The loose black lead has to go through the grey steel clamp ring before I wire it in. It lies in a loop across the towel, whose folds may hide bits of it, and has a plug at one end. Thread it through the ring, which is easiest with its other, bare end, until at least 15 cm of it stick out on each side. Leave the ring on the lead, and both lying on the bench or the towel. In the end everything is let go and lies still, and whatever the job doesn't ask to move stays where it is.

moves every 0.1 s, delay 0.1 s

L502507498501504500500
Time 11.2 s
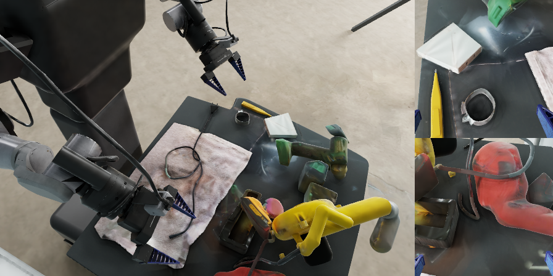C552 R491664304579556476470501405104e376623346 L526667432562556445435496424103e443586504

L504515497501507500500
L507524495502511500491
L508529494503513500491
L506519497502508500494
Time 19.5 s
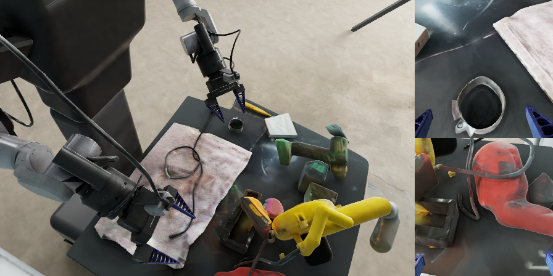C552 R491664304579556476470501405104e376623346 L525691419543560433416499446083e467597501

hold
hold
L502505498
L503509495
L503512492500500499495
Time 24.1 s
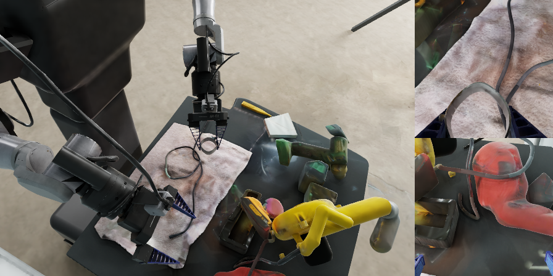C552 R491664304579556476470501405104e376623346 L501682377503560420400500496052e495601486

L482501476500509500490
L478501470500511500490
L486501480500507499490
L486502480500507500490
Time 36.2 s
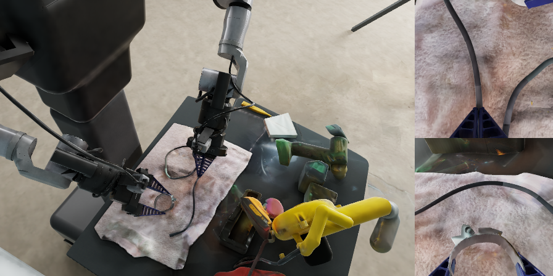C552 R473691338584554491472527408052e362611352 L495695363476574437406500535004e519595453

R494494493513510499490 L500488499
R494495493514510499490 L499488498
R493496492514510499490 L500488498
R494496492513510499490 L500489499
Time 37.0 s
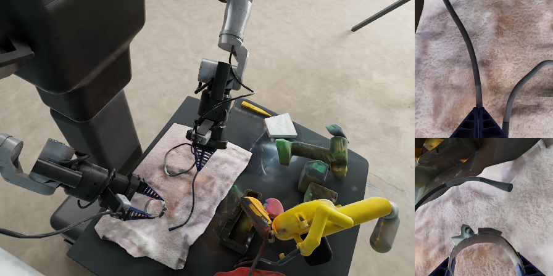C552 R468689332582556489450561438052e358608349 L495688365476574437406499535004e520592457

R496497492513511499490 L501490498
R497497493513511498490 L501490499
R497497493512511499490 L501490499
R497497492513511499490 L501491499
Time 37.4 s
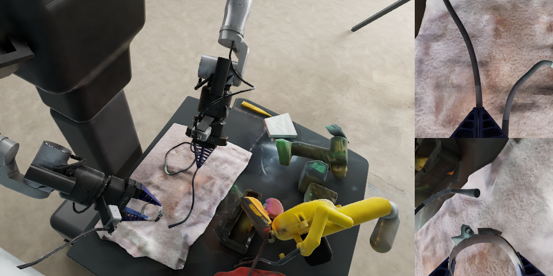C552 R466688329580558486442571460052e357607349 L495686365476574437406499535004e520590459

R498496492513511498490e498498498 L501491499
R498497492512511498490 L501492499
R499497493512511498490 L501492499
R500497493513512498490 L501492500
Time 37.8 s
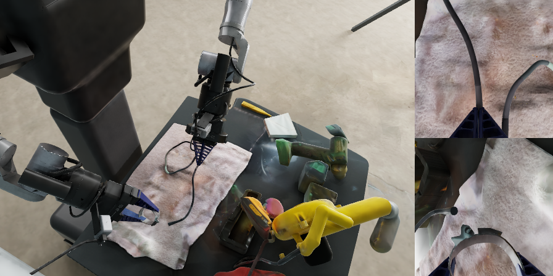C552 R465688326579559485439578485052e357606350 L495684366476573437406499535004e521589460

R500496492513512498490 L501492500
R501496492513511498490 L501493499
R501497492513511498490 L501493499
R502496492513511497490 L501493499
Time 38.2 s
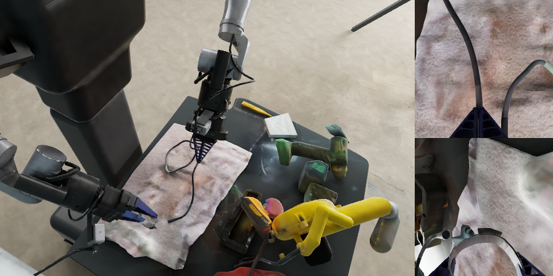C552 R465687323578561484440579511052e358607352 L495682367476573437406499535004e521587462

R502496492513511497490e501501498 L501493499
R503497493513510498490 L501494499
R503497494513508499490 L502495499
R504496495508505498490 L501496498
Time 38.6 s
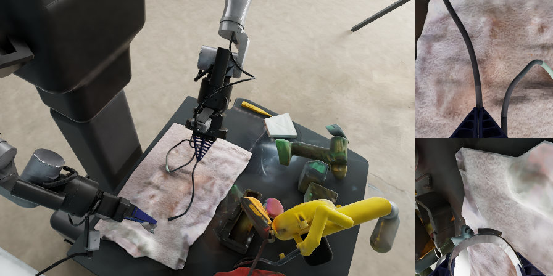C552 R466686321577563485445575536052e358607352 L495681368476573437406499535004e521586462

R503496495506504498490e499501490 L500496498
R502498496509505499490e498501489 L500496498
R503498497509505499490 L501496499
R503498495509505499490 L500496499
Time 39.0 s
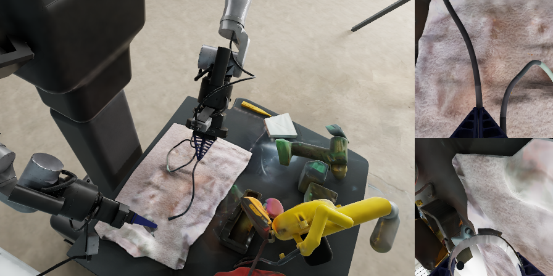C552 R466685320577563487450571549052e359608351 L495681368476573437406499535004e521586463

R503498495510506498490 L500496499
R503498496506505499490 L500497499
R501499498 L501498499
R502498499e497498492 L500498498
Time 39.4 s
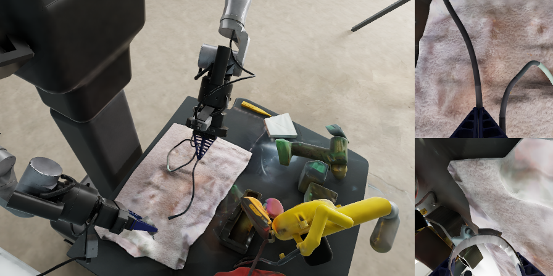C552 R467685318576563488454567558052e359609350 L495680368476573436406499535004e521586463

Re496497490 L500498498
R501499502 L500498499
hold
hold
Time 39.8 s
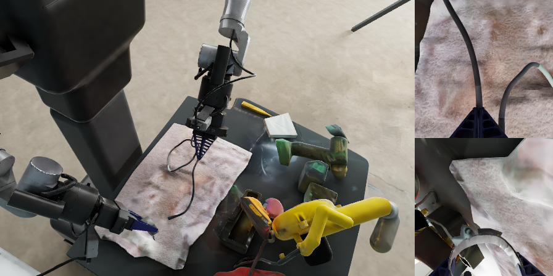C552 R467685318576563488454567558052e359609349 L495680368476573436406500535004e521586463

hold
hold
hold
hold
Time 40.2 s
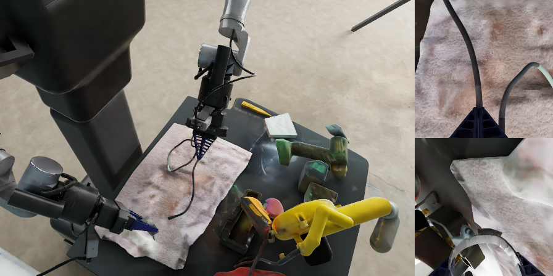C552 R467685318577563488454567558052e359609348 L495680368476573436406500535004e521586463

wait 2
R508498501500498499490
R516496503
R525495506501497500490
R531494507501497500490e519518500
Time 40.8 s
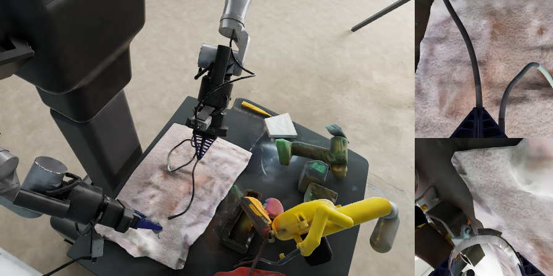C552 R471684320577563490452567557052e361611348 L495680368476573436406500535004e521586463

R533494508500494501490e520519490
R532496514500490504490
R528496514500487506490 L500501500
R525495512501486506490e524516464
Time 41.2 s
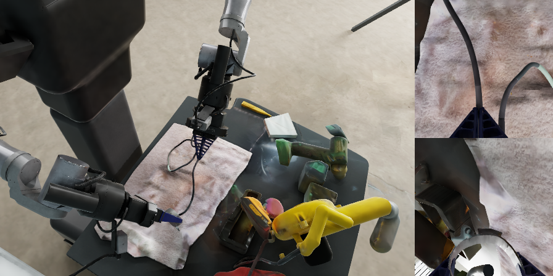C552 R484683326573568501441562551052e371620343 L495680368476573436406500535004e521586463

R519497512500485507490e523512459 L500504499
R516499516499484508490 L499506498
R513501519500485508490 L498508498
R512501520500485508490 L498509498
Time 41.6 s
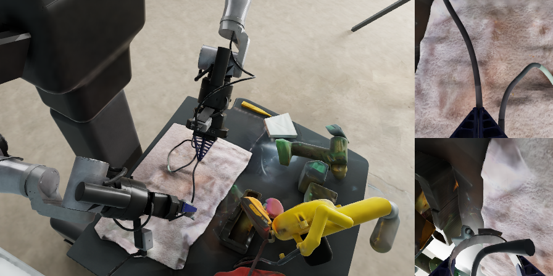C552 R491683332563576516424555536052e382625330 L495682367476573436406500535004e520587462

R507505525501486508490 L498513497
R505508529501487507490 L497517497
R501512532501490506490 L497518497
R500511531500493504490 L497517497
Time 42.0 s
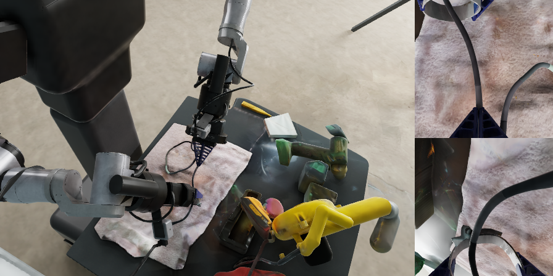C552 R493686343551582527414546521052e391627325 L495687366476573436406500535004e520591460

R499507520500496502490 L498511498
R501507516 L498509499
R502509516e503501501 L498509499
R501508520501499501490e504501500 L497509499
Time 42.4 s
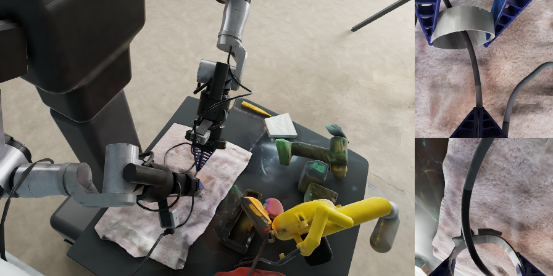C552 R493689351548583529413545519052e394628327 L494691364476573436406500535004e519594458

R500507512 L498507499
R502505510 L498506499
R501504509 L498505500
R501504509 L498504500
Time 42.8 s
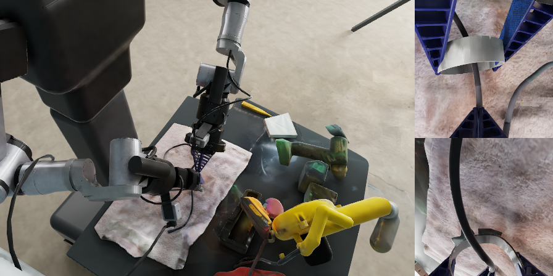C552 R493691355548583529412544517052e394629327 L494693364476573436406500535004e519595456

R500504507e502499495 L499504500
R500503506e502499492 L498503500
R500503504 L499503500
R501503505 L499503500
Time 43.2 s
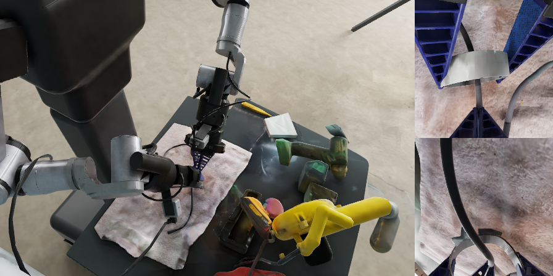C552 R493692357547583529412544517052e395629327 L494694364476573436406500535004e518596456

R501502505 L499503500
R501501504 L499502500
R501501502 L498501500
Re502499495
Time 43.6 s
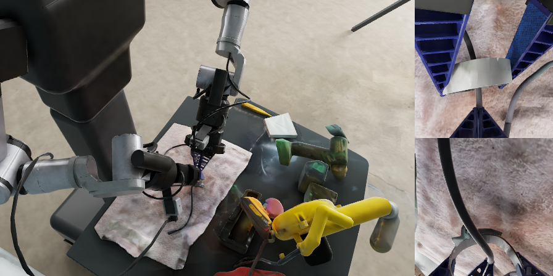C552 R493693358547583529412544517052e395629327 L494695364476573436406500535004e518596456

Re502499495
hold
hold
hold
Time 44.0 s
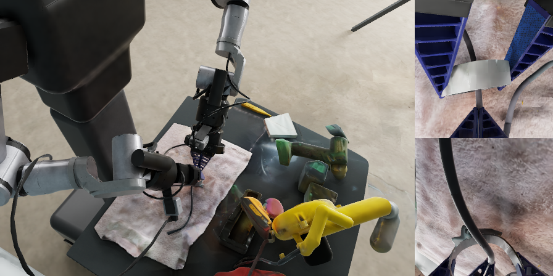C552 R493693359547583529412544517052e395629326 L493695364476573436406500535004e518596456

hold
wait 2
L500500500500500500517
L500500500500500500517
L500500500500500500512
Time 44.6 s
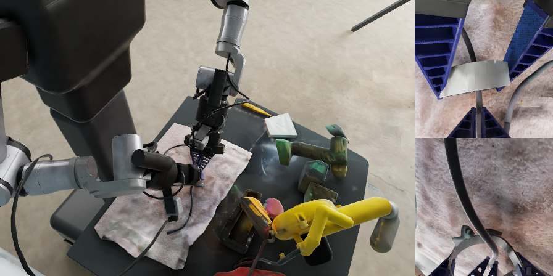C552 R493693359547583529412544518052e395629326 L493695364476573436406500535018e518596456

hold
hold
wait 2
L503491505
R500500501501501501490 L505482509
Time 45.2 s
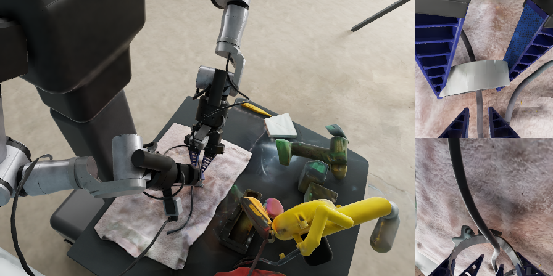C552 R493693359547583529412544518052e395629326 L493693364475573436406499535019e519594457

R500501501501502502490 L510475515
R500501501502502503490 L510472518
R501500501501502502490e505500495 L509479515
R502501501501503503490 L508482515
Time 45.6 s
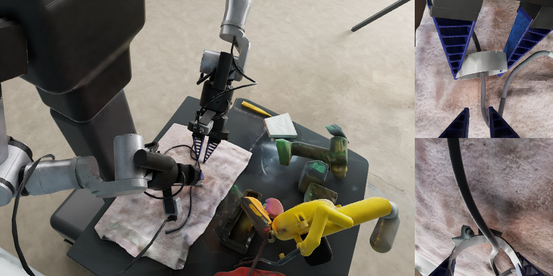C552 R493694359545584530411541521052e396629326 L497684371476573436406500535019e521585462

R500502502501502503490 L509483518
R501502502502502503490 L510485517
R501501501501502502490 L507489512e499485510
R502500501501502501490 L506491510e497492512
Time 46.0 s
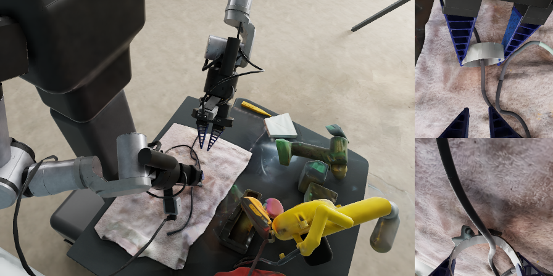C552 R493694360543585530410537524052e398629325 L500678377476573436407500536019e523576465

R501501501e503499495 L505493509
R500501501501501502490e504499493 L505494508
R499501501 L505495507
R500501501 L504496505e494503512
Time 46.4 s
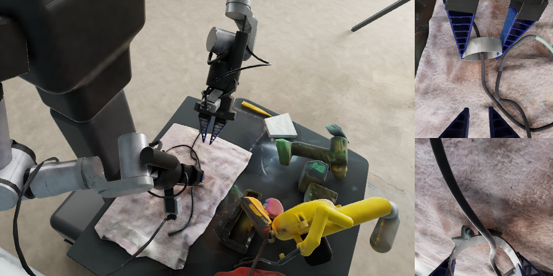C552 R493694360542586530410535526052e399629324 L501675380476573436407500536019e521573469

R500501501500501501490 L503497504e494505512
L502497503
R501500502 L503497504
Re502499495 L503497504
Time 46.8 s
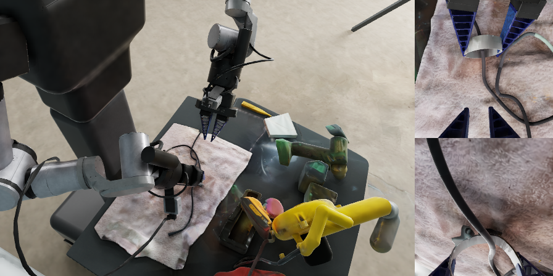C552 R493695361541586530410534526052e400629324 L502674382475573436407500536019e520574472

R500501501501501501490e502499494 L503498504
R499501499 L502499503
L502500502
hold
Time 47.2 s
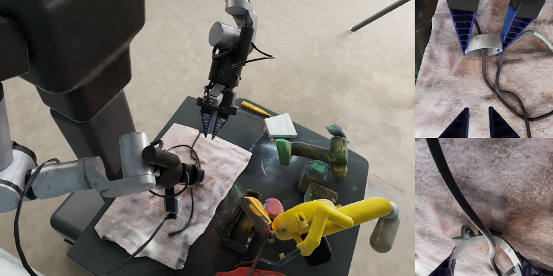C552 R493695361541586530410534527052e400629323 L502674383475573436407500536019e519573473

hold
hold
hold
hold
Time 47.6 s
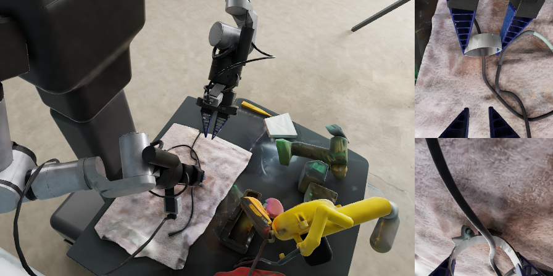C552 R493695361541586530410533527052e400629323 L503673383476573436406500535019e519573473

hold
R500501500500500500518
R500501500500500500518
R500500500500500500515
hold
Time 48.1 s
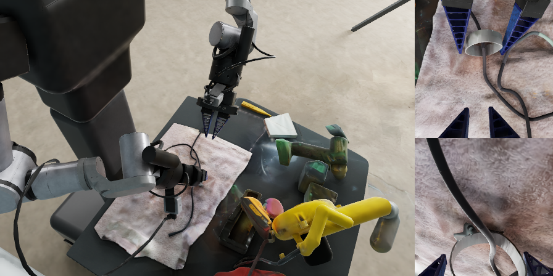C552 R493695361541586530410533527068e400629323 L503674383476573436406500535019e519573474

hold
hold
hold
R497490498
R495479495
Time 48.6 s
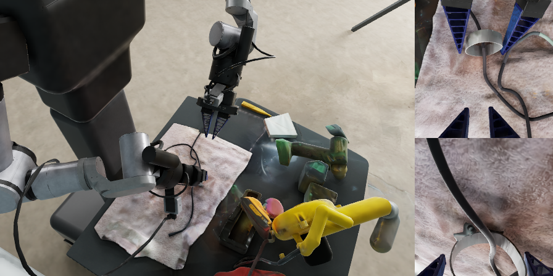C552 R492694361540586530409533527068e400628322 L503674383476573436406500535019e519573474

R499466492
R502459490
R510460490
R515465490
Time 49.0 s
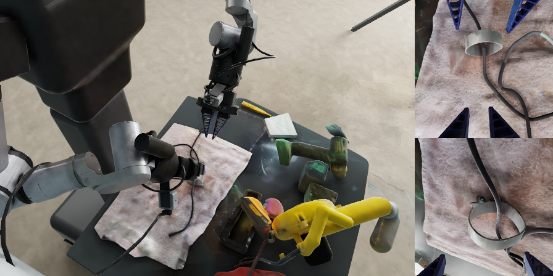C552 R492680358540586531409532527068e401627319 L503674383476573436406500535019e519573474

R511480494
R505493497e503502504
Re499502505
R502499500
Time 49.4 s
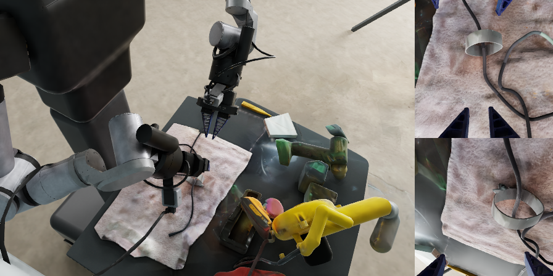C552 R495675356540586530409533527068e404627318 L503674383476573436406500535019e519573474

R502499499
R502499499
hold
hold
hold
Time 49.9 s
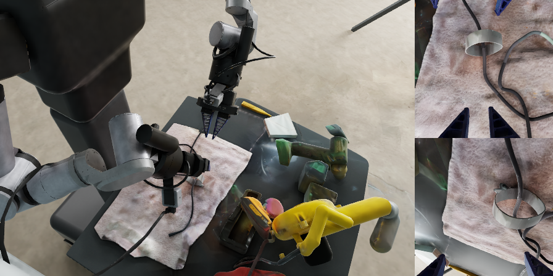C552 R495675356541586530410533527068e404628318 L503674383476573436406500535019e519573474

hold
hold
hold
hold
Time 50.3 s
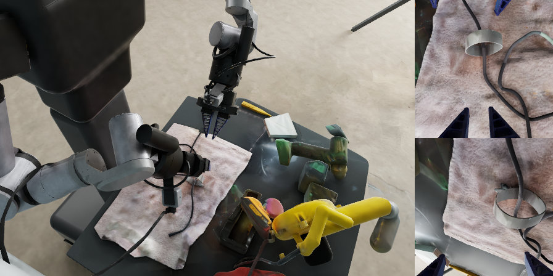C552 R495675356541586530410533527068e404628318 L503674383476573436406500535019e519573474

hold
hold
hold
hold
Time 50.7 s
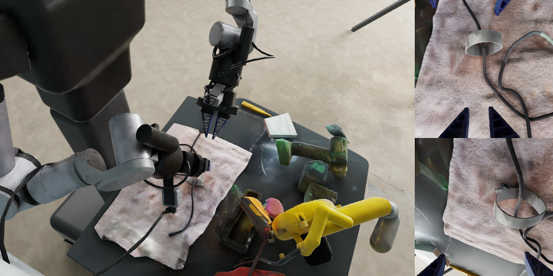C552 R495675356541586530410533527068e404628318 L503674383476573436406500535019e519573474

hold
hold
hold
hold
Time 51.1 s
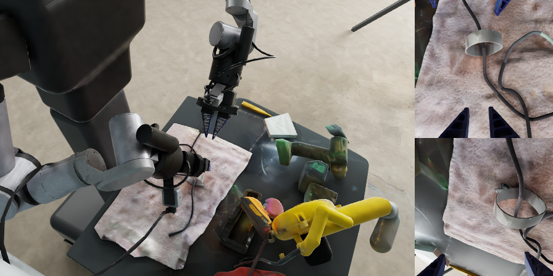C552 R495675356541586530410533527068e404628318 L503674383476573436406500535019e519573474

done
